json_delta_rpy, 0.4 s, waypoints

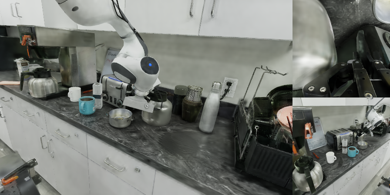R 676 24 98, 47 55 -69, -61 76 20, 14. Camera 121 -472 396, 74 57 -34, 63 -77 9

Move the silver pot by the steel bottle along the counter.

{"arm": {"position": {"x": -7.6, "y": -2.8, "z": -6.9}, "rotation": {"roll": -1.5, "pitch": 0.5, "yaw": 0.1}, "grip": 0.00}}
